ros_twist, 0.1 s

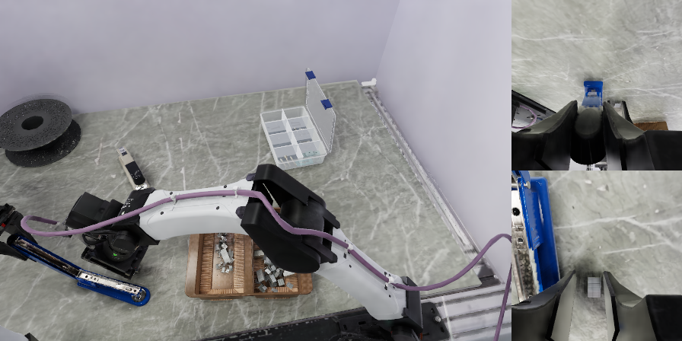R 214 197 17, 22 45 -87, 90 -43 0, 27. L 247 373 93, -8 -16 -98, 90 -43 0, 27. Camera -137 -12 711, 62 -11 -77, -18 -98 0

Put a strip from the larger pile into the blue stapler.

right_twist: {linear: {x: 0.002, y: -0.007, z: 0.002}, angular: {x: -0.04, y: 0.00, z: -0.01}}
right_gripper: {position: 0.027}
left_twist: {linear: {x: 0.000, y: 0.000, z: 0.000}, angular: {x: 0.00, y: 0.00, z: 0.00}}
left_gripper: {position: 0.021}
